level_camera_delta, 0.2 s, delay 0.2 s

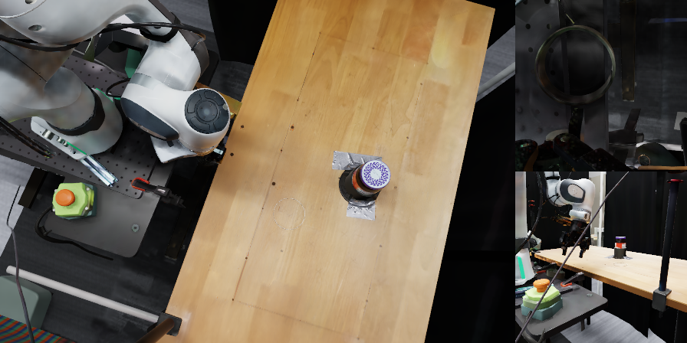R -161 876 254, -25 96 10, 89 27 -36, 87. Camera 949, 0 98 22, 100 0 0

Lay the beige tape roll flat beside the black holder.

R485528523500500500447
